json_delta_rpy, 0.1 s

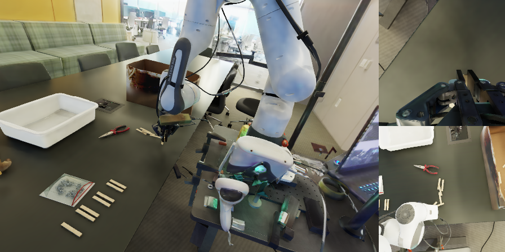R 414 -18 58, 0 0 -100, 70 72 0, 9. Camera 89 662 599, 25 -82 -51, -91 -38 16

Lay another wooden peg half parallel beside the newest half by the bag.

{"arm": {"position": {"x": -0.1, "y": 13.2, "z": 0.8}, "rotation": {"roll": 0.2, "pitch": 0.1, "yaw": 1.0}, "grip": 0.00}}
